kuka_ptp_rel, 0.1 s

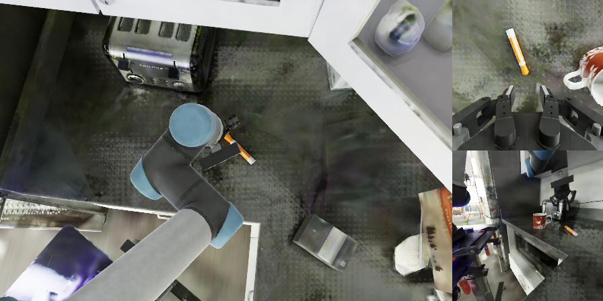R joints -187 -66 108 -148 -85 112, 641 82 133, 29 6 -96, -85 47 -23, 39. Camera 444 -97 930, 21 16 -96, 60 -80 0

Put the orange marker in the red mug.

PTP_REL {A1 0.69, A2 1.02, A3 -1.58, A4 1.70, A5 -1.72, A6 -0.60}
GRIP(76.9)
